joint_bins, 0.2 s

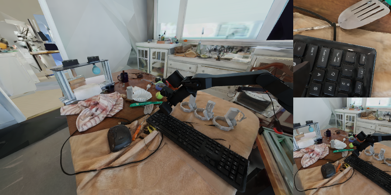R joints -1 136 119 -37 0 0, 605 -13 92, 60 -1 -80, -2 -100 0, 86. Camera 433 444 455, 45 -72 -52, -85 -52 -2

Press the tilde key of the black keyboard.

128 129 127 131 128 128 255
